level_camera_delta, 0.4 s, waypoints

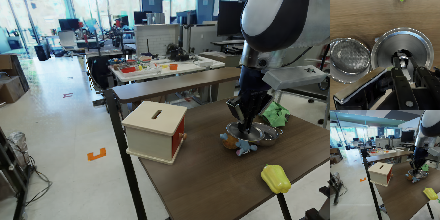R 217 268 416, -2 100 1, -92 -2 -38, 17. Camera 356, -1 46 89, 100 2 0

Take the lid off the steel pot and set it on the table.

R402517423499537498483
